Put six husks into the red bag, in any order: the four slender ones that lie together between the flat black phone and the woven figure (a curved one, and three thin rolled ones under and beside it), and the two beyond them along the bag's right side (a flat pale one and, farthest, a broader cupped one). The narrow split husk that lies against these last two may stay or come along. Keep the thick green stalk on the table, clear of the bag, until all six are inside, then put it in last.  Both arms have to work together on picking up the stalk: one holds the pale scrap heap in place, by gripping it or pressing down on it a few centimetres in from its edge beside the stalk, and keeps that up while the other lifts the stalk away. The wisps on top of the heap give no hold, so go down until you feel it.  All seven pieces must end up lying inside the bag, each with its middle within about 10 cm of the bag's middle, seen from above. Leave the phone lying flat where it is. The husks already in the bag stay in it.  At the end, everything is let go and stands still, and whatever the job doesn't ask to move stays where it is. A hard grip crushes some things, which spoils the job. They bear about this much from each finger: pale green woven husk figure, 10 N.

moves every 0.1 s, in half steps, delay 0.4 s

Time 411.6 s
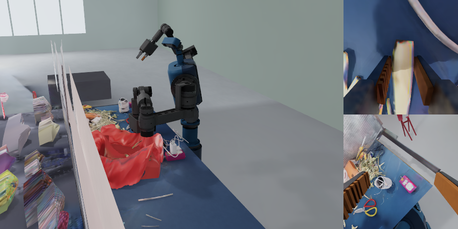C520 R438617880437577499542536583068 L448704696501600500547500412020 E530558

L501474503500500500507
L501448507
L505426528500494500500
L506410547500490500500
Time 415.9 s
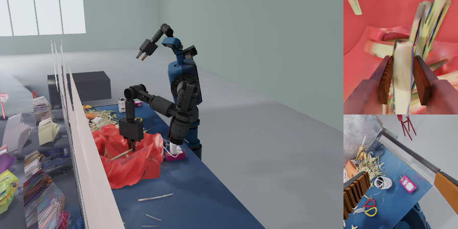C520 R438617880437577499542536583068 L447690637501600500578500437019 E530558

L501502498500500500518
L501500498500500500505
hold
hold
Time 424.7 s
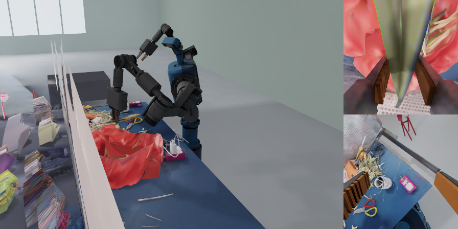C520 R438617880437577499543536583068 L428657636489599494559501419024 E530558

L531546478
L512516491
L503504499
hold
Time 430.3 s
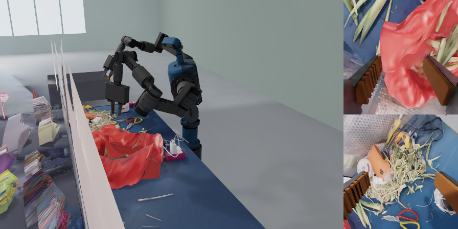C520 R380646809455586474531542585068 L425649665490599497581506442042 E530558

R533602356486492488500
R540588371485494489500
R543572391487494490500
R538558411491494492500
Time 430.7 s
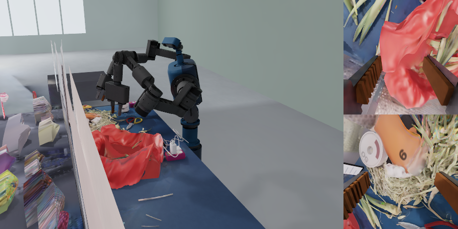C520 R379672774466586462529548583068 L425649665490599497581506442042 E530558

R531540437493496496500
R520522465
R507508488
hold
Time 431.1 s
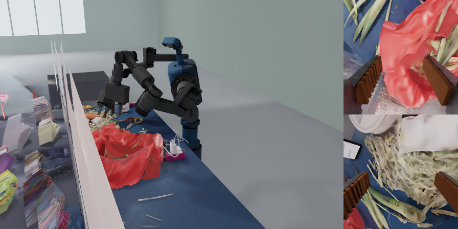C520 R387687750473584452529554579068 L425649665490599497581506442042 E530558

hold
hold
hold
R501504498499500497484
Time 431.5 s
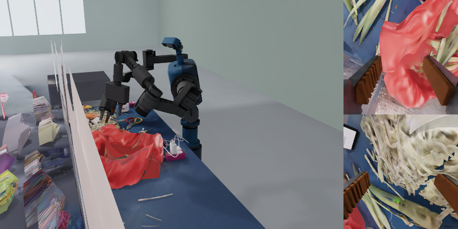C520 R390690745474583451529555578068 L425649665490599497581506442042 E530558

R499508497499500497484
R499508497499500497479
R500508500500500500483
R500508500500500500478
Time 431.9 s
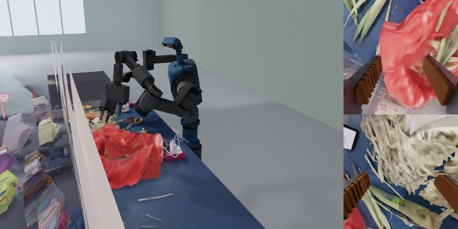C520 R389690745474583451529555578058 L425649665490599497581506442042 E530558

R500508500500500500482
R500508500500500500480
R500508500500500500484
R500508500
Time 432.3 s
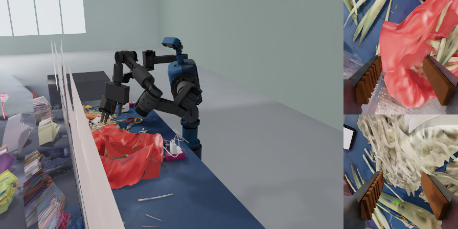C520 R389692745475583451529555578027 L425649665490599497581506442042 E530558

R500508500
R500506500
R502506501
R500508500
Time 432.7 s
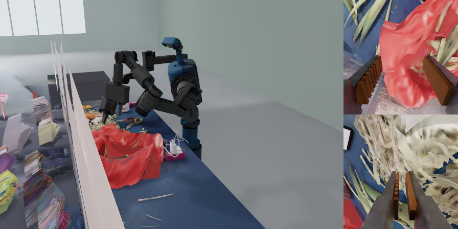C520 R389694745475583451529555578006 L425649665490599497581506442042 E530558

R500508500
R500508500
R500508500
R500508500
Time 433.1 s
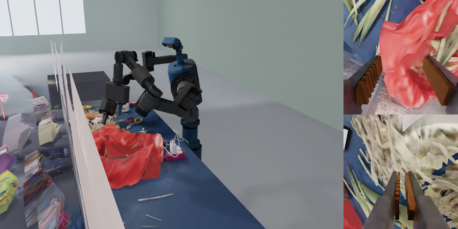C520 R389695745475583451529555578006 L425649665490599497581506442042 E530558

R500508500
R500508500
R500500500
R500500500
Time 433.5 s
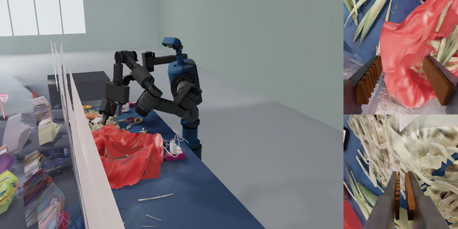C520 R389696745475583450530556578005 L425649666490599497581506442042 E530558

R500502500
R502500501
R502498501
hold
R502504501
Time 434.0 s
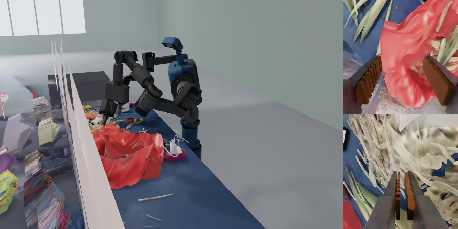C520 R389696745474583450529556578005 L424649666490599497581506442042 E530558

R502506501
R500504500
hold
hold
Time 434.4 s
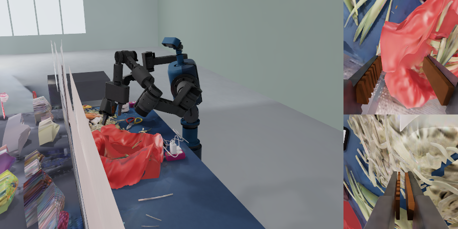C520 R389696745474583450529556578005 L425649666490599497581506442042 E530558

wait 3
L494506506
L479516525500494500500
L459528548500488500500
L446544573502486501500
L438562598503484499500
L442576616503484499500
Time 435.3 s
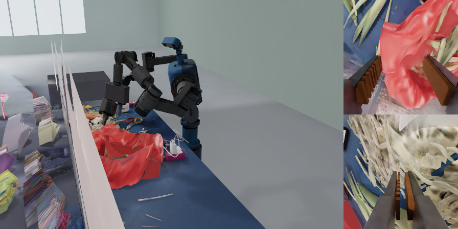C520 R389696745474583450529556578005 L423651668491600497582506443042 E530558

L450590630504482500500
L463596635506484501500
L480596633504486500500
L495594628505488498500
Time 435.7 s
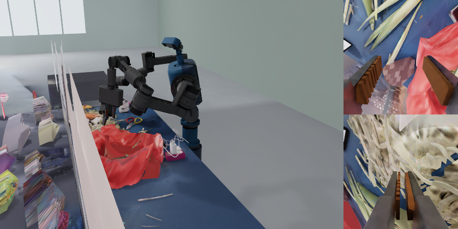C520 R389696745474583450529556578005 L410663687491600498589507455042 E530558

L505578610507490499500
L510558584505492498500
L508536551
L504514518
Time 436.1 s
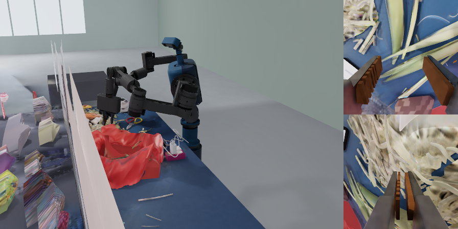C520 R389696745474583450529556578005 L404683715490600501594509466042 E530558

L501504503
hold
hold
hold
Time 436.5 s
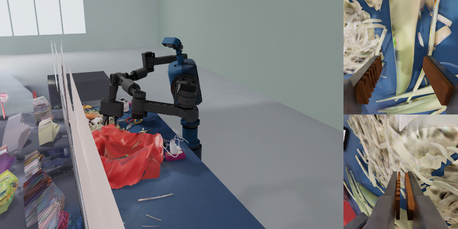C520 R389696745474583450529556578005 L406691727491600503595509470042 E530558

R500504500
R500506500
R502504501
hold
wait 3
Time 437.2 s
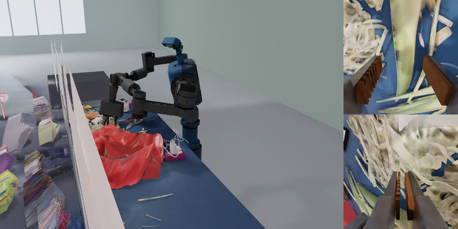C520 R389696745474583450529556578005 L406691727491600503595509470042 E530558

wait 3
L498508492
L494516483502500501500
L491520479
L494516483
L498520492
L499526497
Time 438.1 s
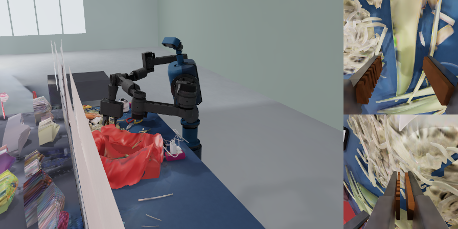C520 R389696745474583450529556578005 L405693726490599503595510470042 E530558

L500524500
L500522500
L502524501
L502520501
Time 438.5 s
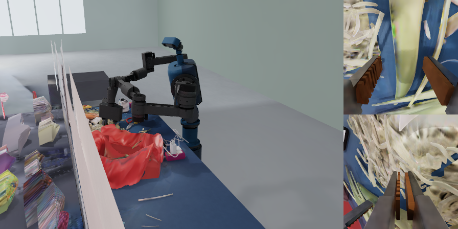C520 R389696745474583450529556578005 L404697723490599503595510471042 E530558

L500512500
L501506498500500500495
L501502498500500500495
L500502500500500500492
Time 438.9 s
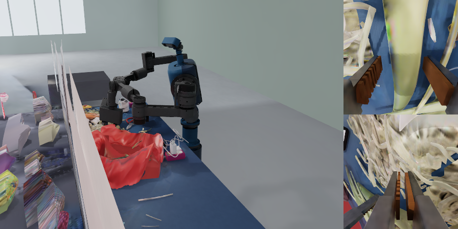C520 R389696745474583450529556578005 L404701723490599503595510470042 E530558

L500502500500500500492
L500502500500500500492
L500502500500500500492
L500500500500500500492
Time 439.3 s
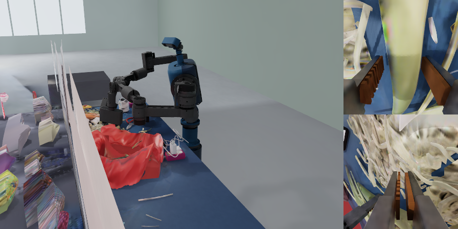C520 R389696745474583450529556578005 L404702723490599503595510470035 E530558

L500502500500500500492
L500502500500500500492
L500500500500500500495
L500502500500500500495
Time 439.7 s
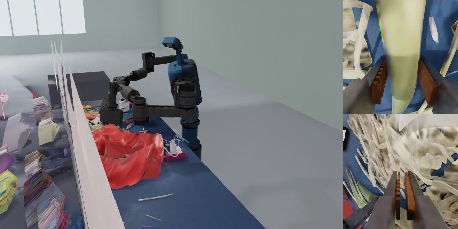C520 R389696745474583450529556578005 L404702723490599503595511470025 E530558

L503496506506502497506
L506488515512504495500
L509482521520506493500
L509476525525510491500
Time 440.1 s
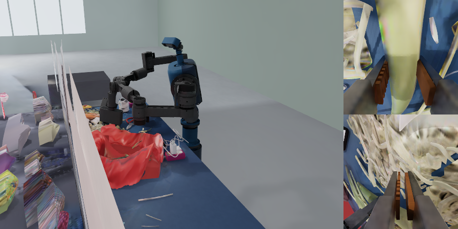C520 R389696745474583450529556578005 L404702723490599503595511470024 E530558

L508472527527510488500
L509468528530510487500
L509442508516508493500
L506418485498506499500
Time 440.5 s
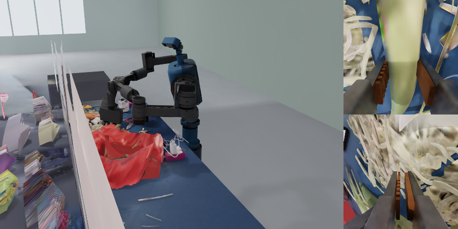C520 R389696745474583450529556578005 L406698728495598518594510467024 E530558

L513418461495508502500
L521422443495508502500
L524434429495506502500
L525442422495506502500
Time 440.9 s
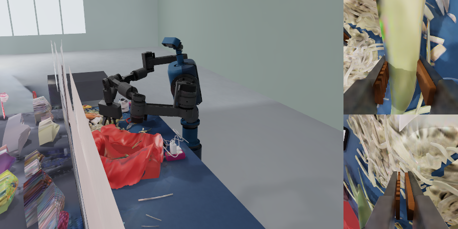C520 R389696745474583450529556578005 L407686730502596529592510462024 E530558

L526444421495506502500
L526444421495506502500
L528442417495506502500
L527442419493506501500
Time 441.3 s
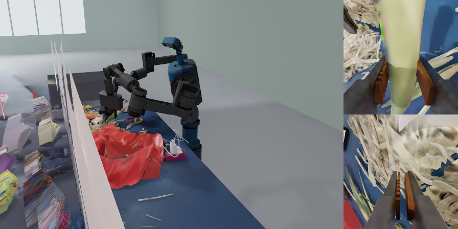C520 R389696745474583450529556578005 L412671716502597525589509456024 E530558

L526442421495508502500
L526444421495508502500
L524450429495504502500
L521456438496504500500
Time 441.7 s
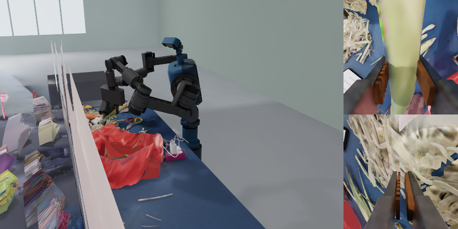C520 R389696745474583450529556578005 L418658698502598521587508451024 E530558

L512476466
L504496493
hold
hold
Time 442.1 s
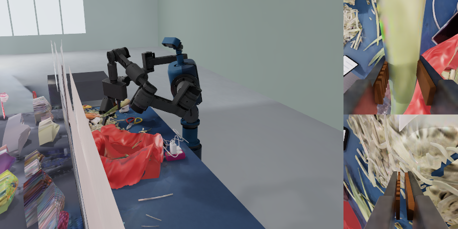C520 R389696745474583450529556578005 L424647683503599516584507445024 E530558

R501504498
hold
hold
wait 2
L499506490
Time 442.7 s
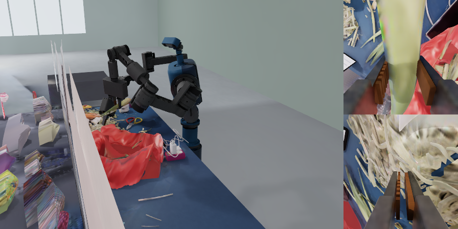C520 R389696745474583450529556578005 L425646681503599516583507445024 E530558

L499516465499502502500
L502530435495506504500
L508546408494508503500
L516556392494510503500
L528564380491510504500
L537566383489510503500
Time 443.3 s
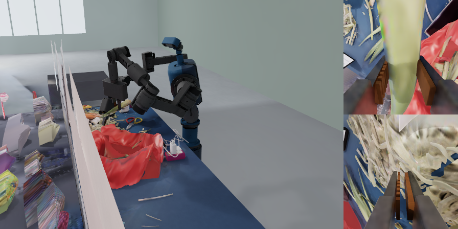C520 R389696745474583450529556578005 L425649675501599515582507443024 E530558

L546564388490508501500
L552558403491506500500
L551550421492506498500
L541538443492506498500
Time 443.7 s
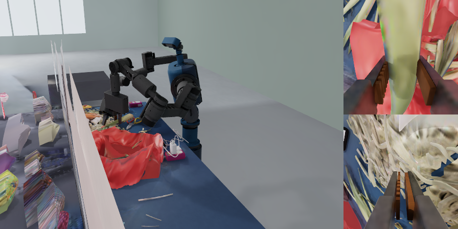C520 R389696745474583450529556578005 L430662651499600508576506435024 E530558

L526522466
L510508487
L502502497
hold
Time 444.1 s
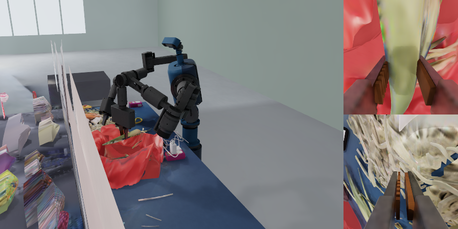C520 R389696745474583450529556578005 L440672634500600501572501430024 E530558

hold
hold
hold
hold
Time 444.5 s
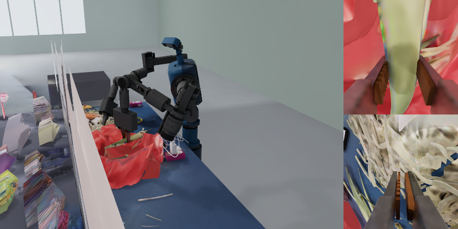C520 R389696745474583450529556578005 L441673632500600501572501430024 E530558

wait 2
L500514500
L500526500
L501530498
L503528499
L503522499
L501522498
L500526500
L500528500
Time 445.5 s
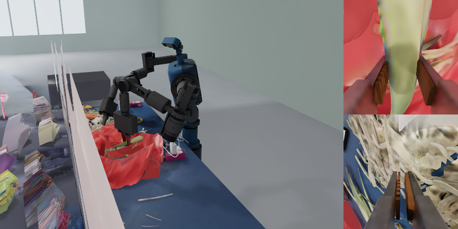C520 R389696745474583450529556578005 L442679632500600500572500430024 E530558

L501528498
L503522499
L502514501
L500510500
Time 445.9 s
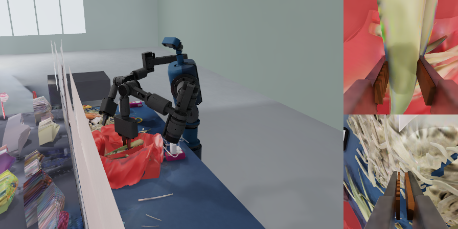C520 R389696745474583450529556578005 L441684632500600500572500431024 E530558

L501506498500502500517
L501502498500502500517
L500502500500500500505
hold
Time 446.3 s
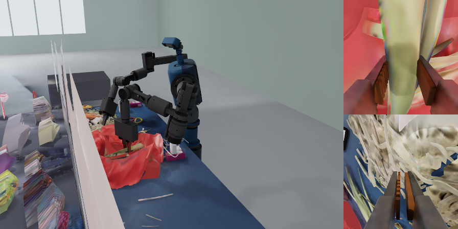C520 R389696745474583450529556578005 L442687632500600500572500431024 E530558

hold
hold
R504490509 L503480502
R509476517 L504462505
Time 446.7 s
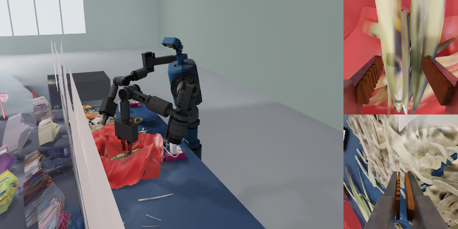C520 R389696745474583450529556578005 L442687632500600500571500430041 E530558

R511466525 L506438510
R512456527 L507420513
R512452532 L507414513
R513448535 L506410515
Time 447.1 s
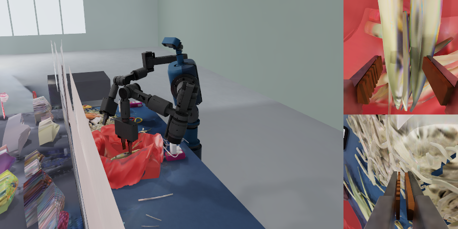C520 R391694747475583450529555578005 L442684632500600500571500430041 E530558

R515444536 L504420514
R516442537 L503432511
R508466523 L503464506
R501492507 L499492502
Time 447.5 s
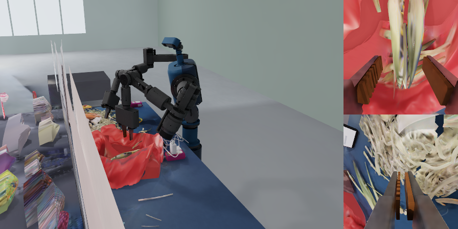C520 R394684753475583450529555578005 L444665635500600501571500430041 E530558

hold
hold
hold
hold
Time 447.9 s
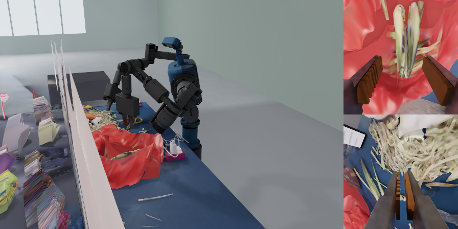C520 R396676758475583450529556578005 L444656637499600501571501429041 E530558

hold
hold
hold
hold
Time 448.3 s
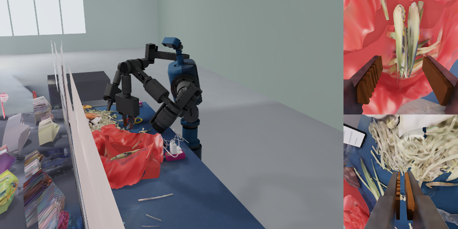C520 R396676758475583450529556578005 L444656637500600501571501429041 E530558

hold
hold
hold
hold
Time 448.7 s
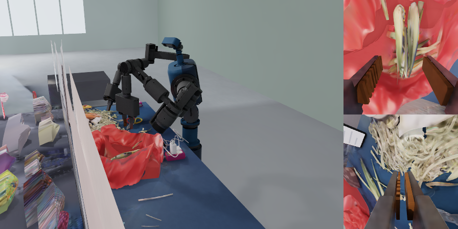C520 R396676758475583450529556578005 L444656637500600501571501429041 E530558

hold
hold
hold
hold
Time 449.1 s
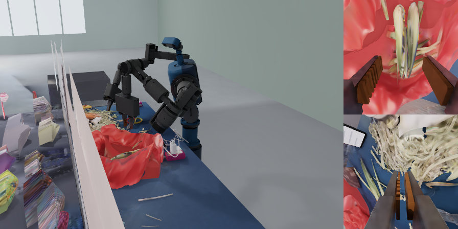C520 R396676758475583450529556578005 L444656637500600501571501429041 E530558

done
